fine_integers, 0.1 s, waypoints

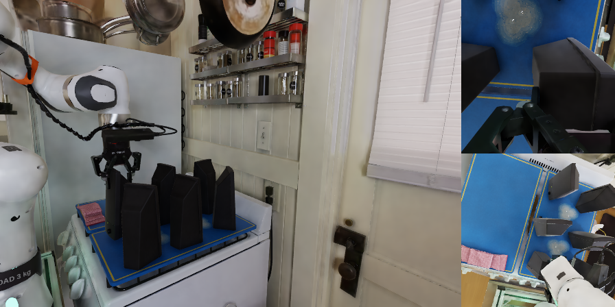R 267 125 213, 0 -1 -100, -100 -7 0, 59. Camera 72 -646 444, 63 75 -17, 77 -64 3
26682,12515,21282,22899,-21450,66,5909

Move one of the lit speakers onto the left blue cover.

27263,12749,23248,22954,-21563,62,1850
